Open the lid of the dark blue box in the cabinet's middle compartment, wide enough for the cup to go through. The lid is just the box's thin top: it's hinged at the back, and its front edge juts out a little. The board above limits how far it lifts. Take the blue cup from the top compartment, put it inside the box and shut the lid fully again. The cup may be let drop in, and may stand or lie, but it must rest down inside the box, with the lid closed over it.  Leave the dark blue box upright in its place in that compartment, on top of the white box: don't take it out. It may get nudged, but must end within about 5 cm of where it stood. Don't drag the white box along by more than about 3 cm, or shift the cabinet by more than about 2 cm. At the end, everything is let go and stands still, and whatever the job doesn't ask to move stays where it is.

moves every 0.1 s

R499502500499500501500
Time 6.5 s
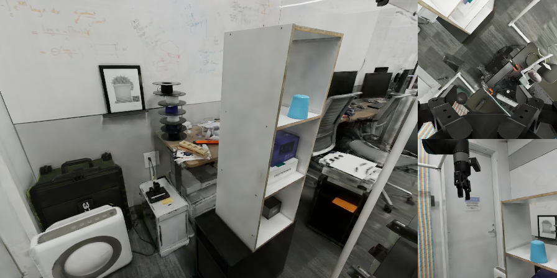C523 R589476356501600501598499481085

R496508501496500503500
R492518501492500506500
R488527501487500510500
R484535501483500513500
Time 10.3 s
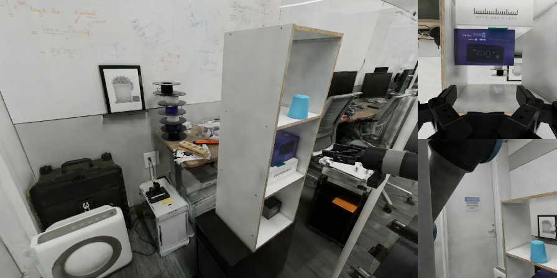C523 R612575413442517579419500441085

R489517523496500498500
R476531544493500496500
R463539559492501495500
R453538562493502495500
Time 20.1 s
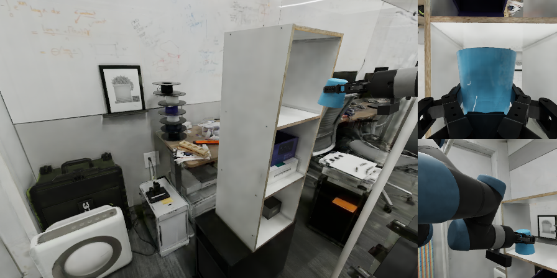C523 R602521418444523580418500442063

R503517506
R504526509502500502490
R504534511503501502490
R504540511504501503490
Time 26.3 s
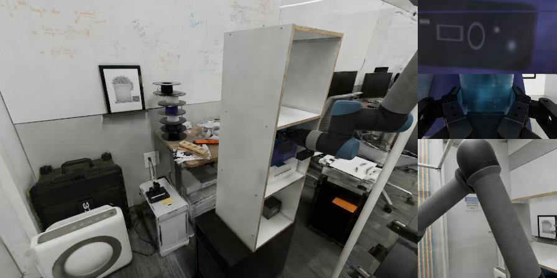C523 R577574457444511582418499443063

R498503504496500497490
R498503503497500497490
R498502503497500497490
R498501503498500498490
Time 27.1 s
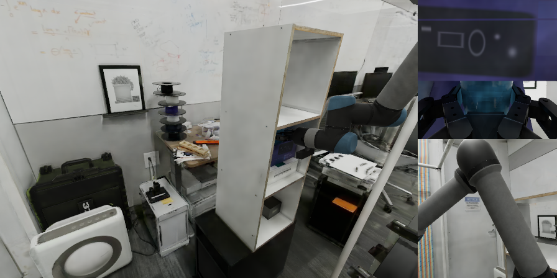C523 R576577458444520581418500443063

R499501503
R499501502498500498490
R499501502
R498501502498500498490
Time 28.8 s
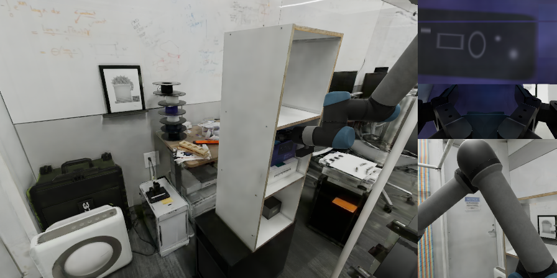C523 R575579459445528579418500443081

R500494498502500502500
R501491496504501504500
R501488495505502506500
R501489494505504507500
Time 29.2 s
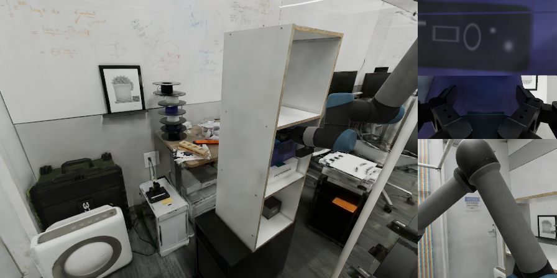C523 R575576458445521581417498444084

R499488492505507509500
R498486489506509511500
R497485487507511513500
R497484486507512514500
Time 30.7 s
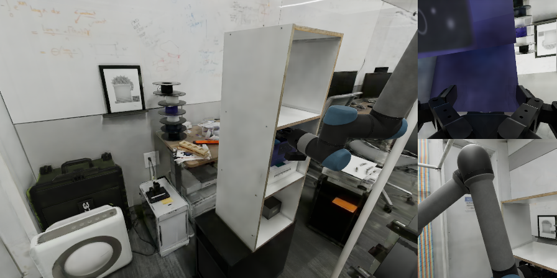C523 R574567451463497593409482463084

R496499496501506505500
R494498494501508506500
R494498494501509506500
R492499500501508505500
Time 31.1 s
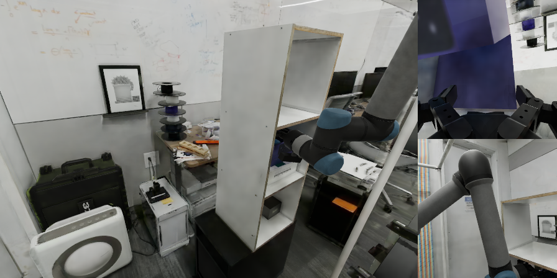C523 R572566449471494596407477471084

R490499507501507504500
R491500509501504502500
R492500509500504500500
R492501511500504500500
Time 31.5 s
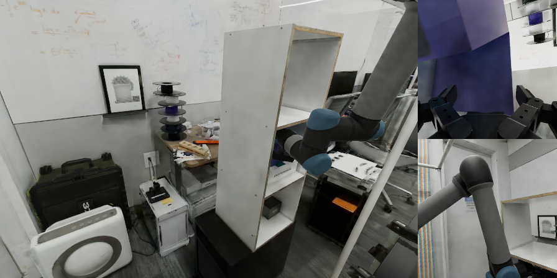C523 R569566453479492597406474478084

R490501513500504500500
R493501509
R494501509500503500500
R494501511500504500500
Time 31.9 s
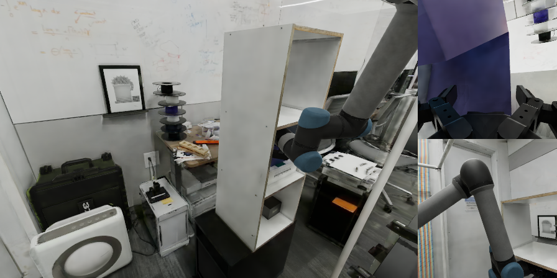C523 R566566456483492598405474482084

R493501512501504500500
R499502508500504500500
R504502505500505500500
R509502501499505500500
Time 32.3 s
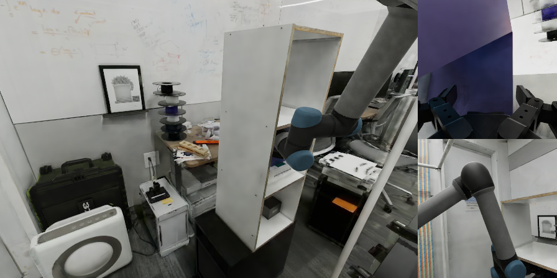C523 R566566459488491599404474486084

R510502498500505499500
R510503493499503499500
R509502490
R507502489498500500500
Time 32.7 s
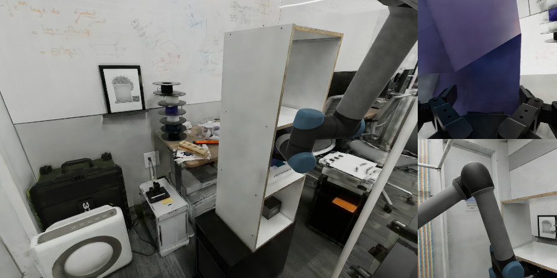C523 R570567457493493599404474491084

R508501490
R509501490498500500500
R508501491
R507501491498500499500
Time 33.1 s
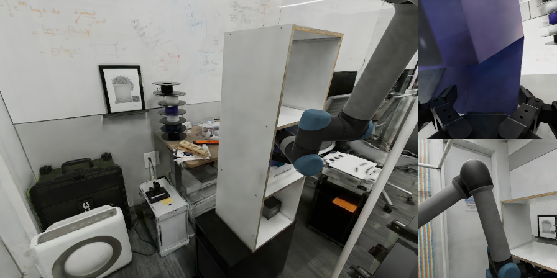C523 R573569453492495600404474491084

R508503490497500498500
R509504489496500497500
R509505489496500497500
R508506490495500496500
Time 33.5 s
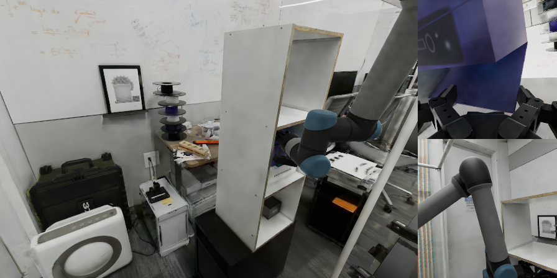C523 R576571448492500600403477493084

R507505492496500496500
R506506494495500496500
R506507493495499495500
R506508493494499494500
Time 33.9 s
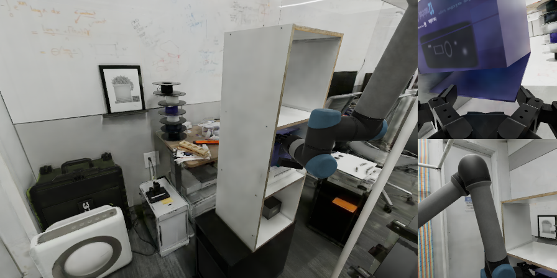C523 R578574446492508599402482493084

R506508494494499493500
R505508496493500494500
R505507497493500494500
R504506498493499495500
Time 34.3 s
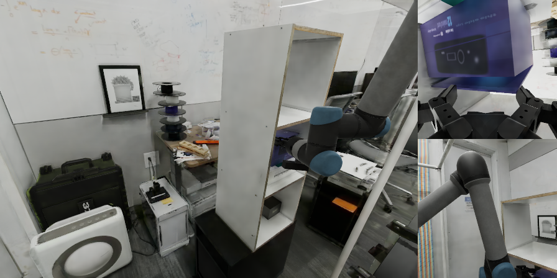C523 R580578444492517598401489494084

R504506499494499495500
R503508501495499495500
R503510501496499495500
R502507502498500497500
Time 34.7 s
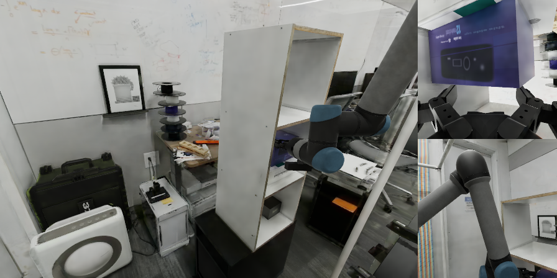C523 R581581443492523597400494493084

R501503501
R508494489499496499500
R516486477500491498500
R524475465501485497500
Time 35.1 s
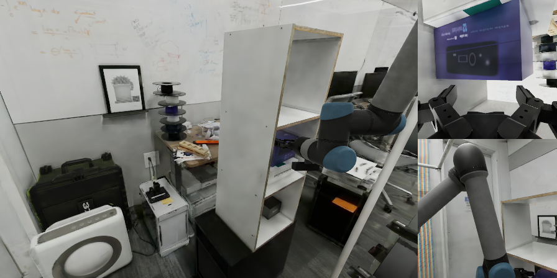C523 R583579440487524596401496488084

R527469461502482497500
R525468463502483497500
R522471468502486498500
R512483484501492498500
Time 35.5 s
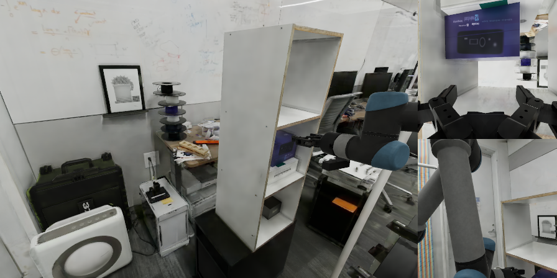C523 R592568425467522592406499467084

R506492494501497499500
hold
hold
hold
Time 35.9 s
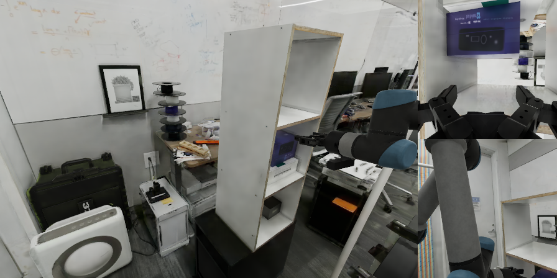C523 R593567425466522591406500465084

hold
hold
hold
hold
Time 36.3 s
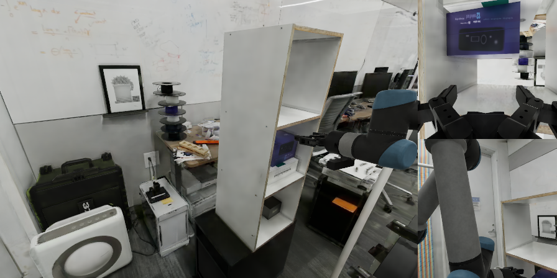C523 R593567425466522591406500465084

hold
hold
hold
hold
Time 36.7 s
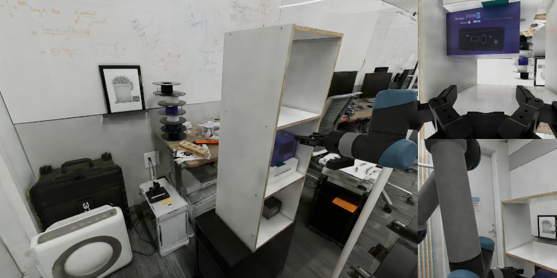C523 R593567425466522591406500465084

hold
hold
hold
hold
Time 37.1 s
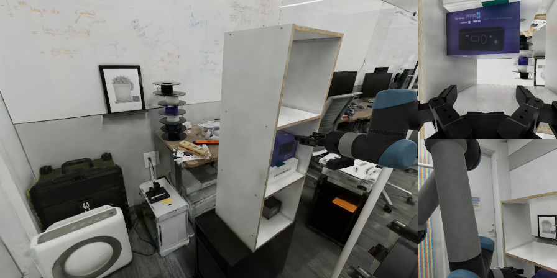C523 R593567425466522591406500465084

done
